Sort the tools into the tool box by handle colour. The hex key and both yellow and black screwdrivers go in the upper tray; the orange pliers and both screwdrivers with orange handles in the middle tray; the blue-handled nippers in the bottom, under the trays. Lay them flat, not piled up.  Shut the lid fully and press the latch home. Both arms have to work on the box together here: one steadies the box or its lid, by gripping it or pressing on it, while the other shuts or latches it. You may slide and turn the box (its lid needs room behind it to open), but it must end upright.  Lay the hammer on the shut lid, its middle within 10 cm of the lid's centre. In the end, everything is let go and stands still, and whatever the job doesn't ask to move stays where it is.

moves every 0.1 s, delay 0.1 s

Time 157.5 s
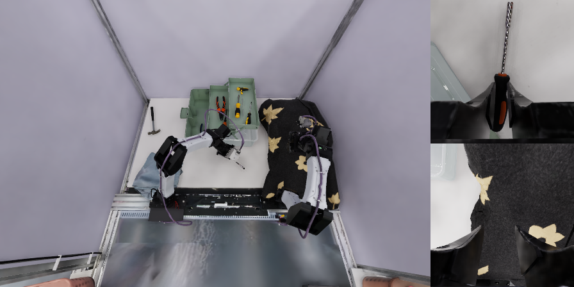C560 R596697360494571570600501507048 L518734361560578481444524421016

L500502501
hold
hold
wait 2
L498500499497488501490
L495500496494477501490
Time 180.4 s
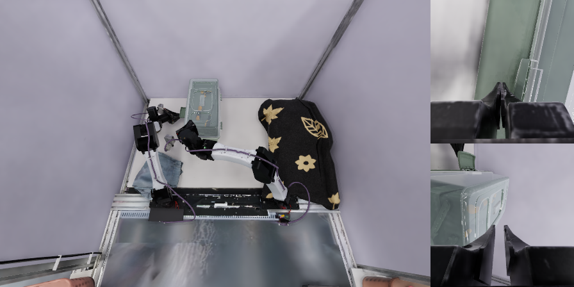C560 R463681388459526587489403524015 L438729440569526567519403518000

R491530524494496496500 L503480498
R486540512495495495500 L504484499497499500500
R485542502496495495500 L505485499497499500500
R486540494497495497500 L506485500
R487537492497496498500 L507484501
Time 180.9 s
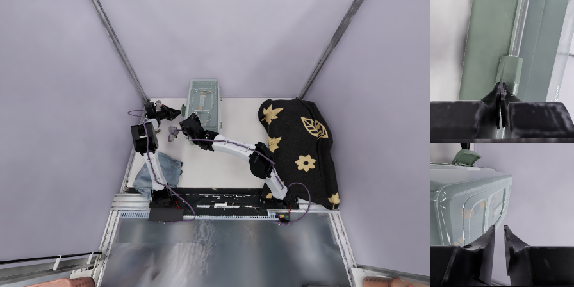C560 R464685400459530586487404527015 L438721440568526568519404519000

R488540491497496499500 L507489502
R489545491497497498500 L506494502
R490542491497497498500 L505498503
R491536491498498498500 L504501502
R492529491498498498500 L503501503
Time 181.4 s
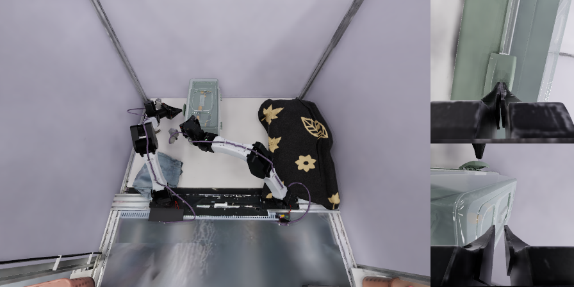C560 R463690400458530586487405527015 L439717439568527568519404519000

R492525490498498499500 L504501503
R493524490498498498500 L503501503
R493525490498498498500 L503502502
R493524491498498498500 L501502501
R494518493 L500503500
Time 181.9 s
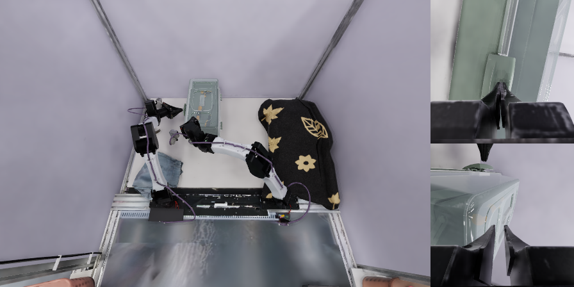C560 R463693400458530586487405527015 L440716440568527568519404519000

R495516493497499498500 L499503500
R495516493497499497500 L499503500
R496516493497499497500 L499503500
R497515493497499497500 L499503500
R498515495497499497500 L499503500
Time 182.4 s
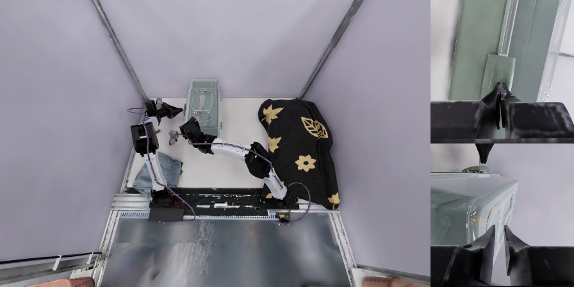C560 R462693399457528586488404525015 L440716440568527568519404519000

R499515496497499497500 L499503500
R500515497497499497500 L499503500
R500515497497499497500 L499503500
R500515497497499497500 L499503500
R500515497496499497500 L499503500
R500515497496499497500 L499503500
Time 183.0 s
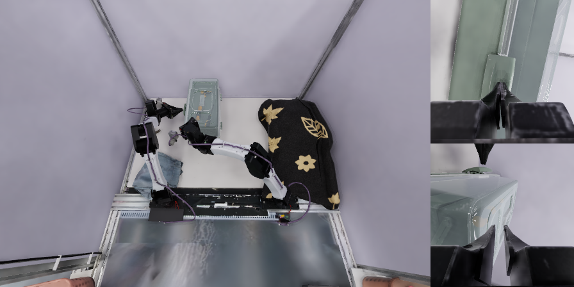C560 R462693399457528586488404525014 L440716440568527568519404519000

R500515497496499497500 L499503500
R500515497496499497500 L499503500
R500515497496499497500 L499503500
R500515497496499497500 L499502500
R500515497496499497500 L500503500
R500515497496499497500 L500502500
R500515497496499497500 L504503500
R500515497496499497500 L508505500
R500515497496499497500 L512506500
R500515497496499497500 L515507500
R500515497496499497500 L519507499
R500515497496499497500 L520509498
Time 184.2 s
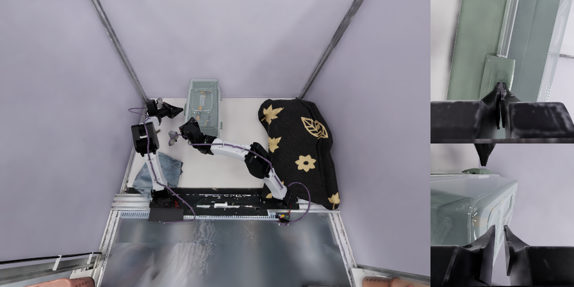C560 R462693399457528586488404525014 L442716441568527568519404520000

R500515497496499497500 L520510496
R500515497496499497500 L520510496
R500515497496499497500 L519509495
R500515497496499497500 L519507495499503499500
R500515497496499497500 L519506494499504499500
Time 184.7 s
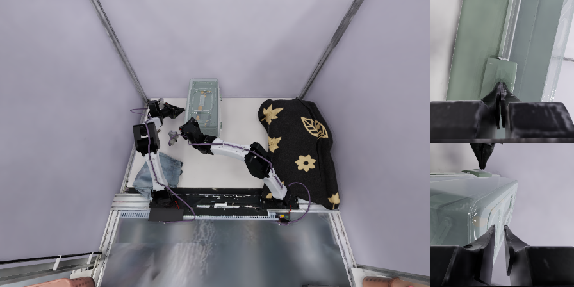C560 R462693399457528586488404525014 L443718442566528570519404520000

R500515497496499497500 L519505493499504499500
R500514497496499497500 L519505493500504499500
R500515497496499497500 L520505493500504499500
R500515497496499497500 L519505493499505499500
R500515497496499497500 L518504493499505499500
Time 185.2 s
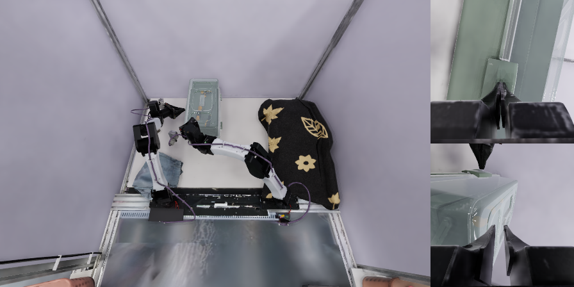C560 R462693399457528586488404525014 L443718442565527571518404520000

R500515497496499497500 L518503493499505499500
R500515497496499497500 L518503493499505499500
R500504495496499497500 L508503493499505499500
R500493492496499497500 L498503493499505499500
R500480490496499497500 L486502493499505499500
R500467487497499497500 L476502493499505499500
R509456489495499499500 L466502495500504502500
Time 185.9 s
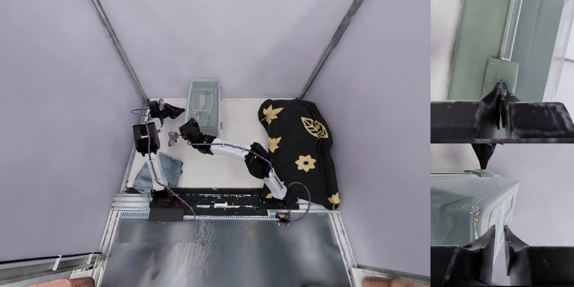C560 R462693398457531585486405527014 L443718441566527570518404520000

R518445492494500503500 L459501497502502505500
R547443503489503509500 L457503500507496516500
R573441509483505514500 L462504500511493526500
R594442513481509518500 L464507500513491534514
R605443516481514520500 L461504499514489540506
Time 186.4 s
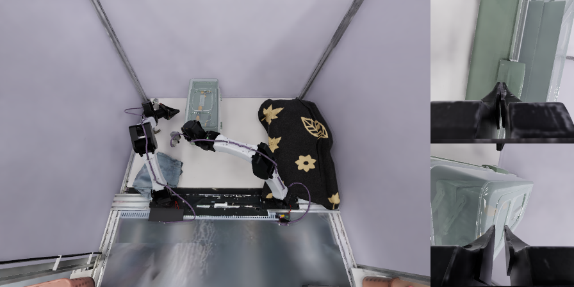C560 R470692395458548577482412544015 L433721441562532571529406517000

R601451509482515521509 L450497496514488544540
R593464500482514521509 L439492494515488546535
R590476492482515520532 L429492491513487548531
R589480488483516521526 L423496487510487548500
R589480485484518522519 L419500483506486548500
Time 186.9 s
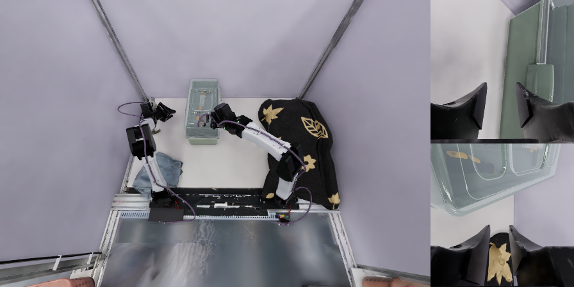C560 R508688398465563570507428569039 L422725439538545581567426510043

R588478482486520523500 L419500480504487549500
R585479478488522524500 L426499477501489547500
R582481474489523524500 L432497476500491545500
R579485470491525524500 L439495477499492540500
R578486468492527524500 L444494477499493537500
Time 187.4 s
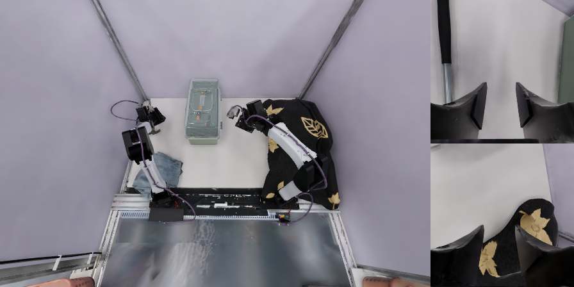C560 R543692391471573562543452577049 L402732432505555583592466517043

R575488464494530524500 L451492481499494532500
R572488462495531524500 L457489484500495528500
R567489460498533524500 L464483491502496520500
R562490460500533522500 L471479495504496515500
R553491462503532520500 L475477498505497510500
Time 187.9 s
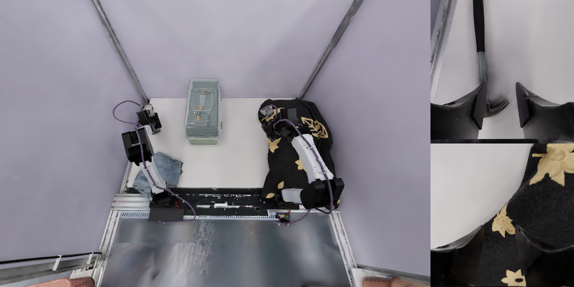C560 R574697377479577560581479555049 L394737426489560579598493519043

R547490466504530517500 L478477498505497508500
R538489471506526513500 L480477498505497506500
R534489476507524510500 L480478497505496506500
R526488481508519507500 L482479498505496505500
R523487485508516505500 L488486499503497503500
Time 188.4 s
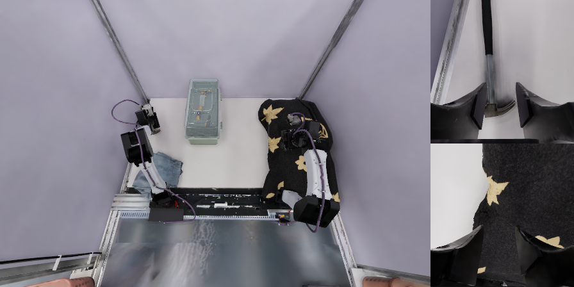C560 R592701363489577563598498519049 L390733425484557581598498520043

R514484493509510502500 L496495500
R508482498509505500500 L501504500
R504482502508501499500 L502506500
R503481503508500498500 L502506500
R504481504508500497500 L502506500
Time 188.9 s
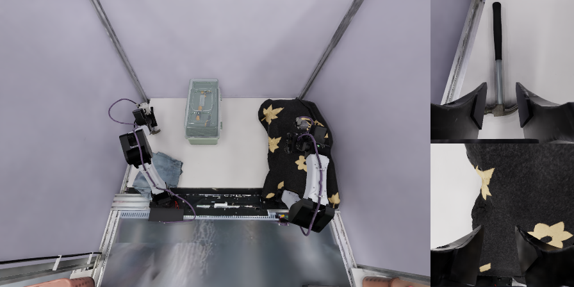C560 R595702359493576564600504507049 L387729426481554582597500522043

R505481504509500497500 L502506500
R505482504508500497500 L502505500
R504483504507500497500 L501505500
R503487506506499497500 L501505499
R502490506504499497500 L501505499
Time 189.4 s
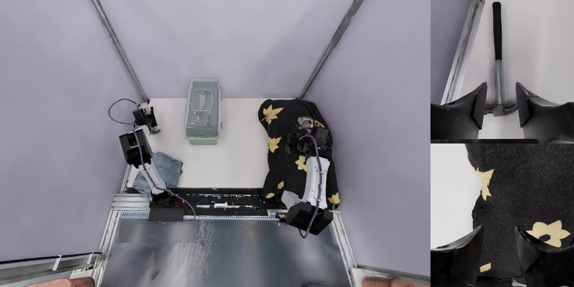C560 R596699358494574567600503506049 L387729425481554582597500522043

R502492506503499498500 L501504500
R502494504502499498500 L500504500
R502497503 L500503500
R500501501 L499502501
R500502500
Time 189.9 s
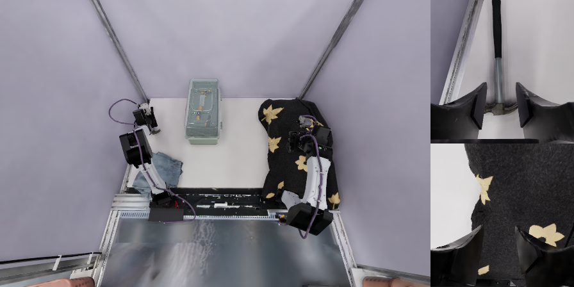C560 R596697360495571570600501507049 L387731425481555581597500522043

R500503500
R501503499 L499498502
R501503499 L500497501
R501503499 L500498501
R500503499
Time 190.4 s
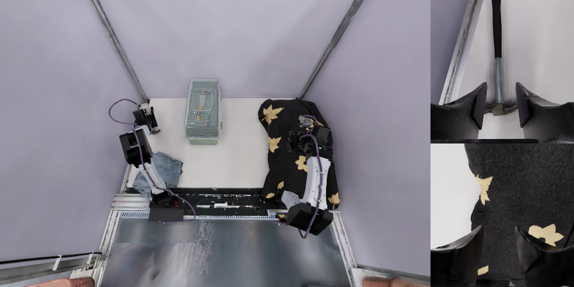C560 R596697360495571570600501507049 L387731425481555581597500522043

R500502499
R500502499
R500502499
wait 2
L496506503
L493514505501498501500
L493525505
L493532504
L495533503
L496532501
L497522499
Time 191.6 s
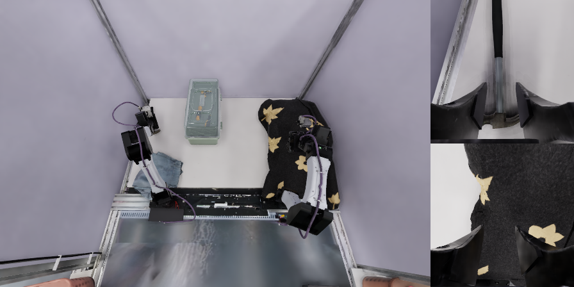C560 R596697360495571570600501507049 L386740427481556581597500523043

L498515496
L498508495
L498505495
L499506494
L499508493
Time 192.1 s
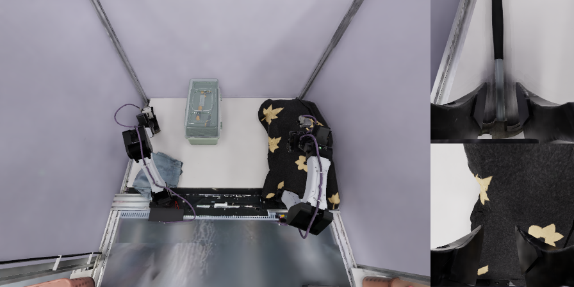C560 R596697360495571570600500507049 L386743429481554582597500523043

L499507493
L499504495
L500503497
L500503497
L500503497
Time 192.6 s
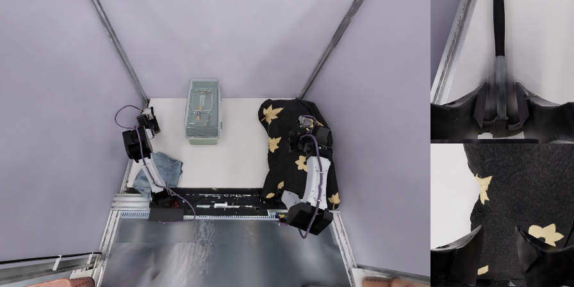C560 R596697360495571570600500507049 L386744428480553582597501523043

L501503497
L501503497
L500503497
L500503497
L501503497
L501503497
L500503497
L500503497
L500503497
L501503497
L501503497
L501503497
L501503497
L500503497
L501503498499500499460
L501503498499500499460
L500503498499500500468
L499502498498500500488
